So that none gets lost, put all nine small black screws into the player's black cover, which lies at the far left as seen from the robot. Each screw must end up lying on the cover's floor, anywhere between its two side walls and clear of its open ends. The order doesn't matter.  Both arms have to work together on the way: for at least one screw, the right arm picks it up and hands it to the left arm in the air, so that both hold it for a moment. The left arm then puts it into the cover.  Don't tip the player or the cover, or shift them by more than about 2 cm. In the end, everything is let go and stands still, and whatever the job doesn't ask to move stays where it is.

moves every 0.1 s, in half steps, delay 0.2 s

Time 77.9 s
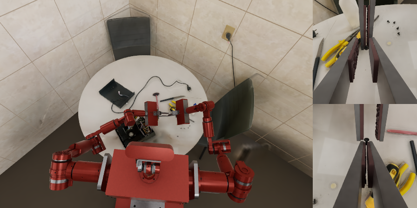C560 R531785397448582524494469595001e593761329 L529781397585548521506530405013e409761344

hold
hold
hold
hold
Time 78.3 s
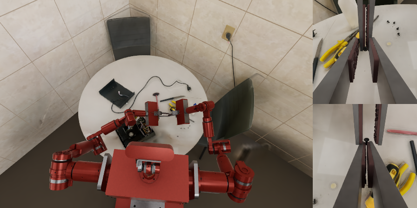C560 R531785397448582524494469595001e593761329 L530782397585548521506530405013e410762343

L500500500500500500488
L500500500500500500488
hold
hold
hold
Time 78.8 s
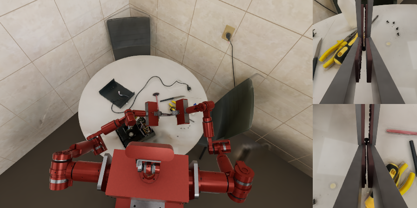C560 R531784397448582524494469595001e593761329 L530782397585549520506530405005e410762343

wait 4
R500500500500500500514
R500500500500500500514
R500500500500500500506
hold
hold
hold
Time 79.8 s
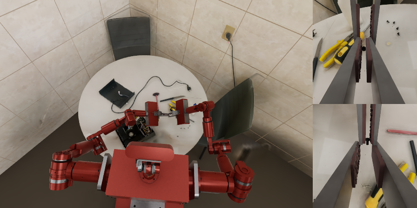C560 R531784397448582524494469595014e593761329 L530782397585549521506530405005e410761344

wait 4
L499478493
L497456484
L484428500
L473408517
L481442515
L495486504e503500500
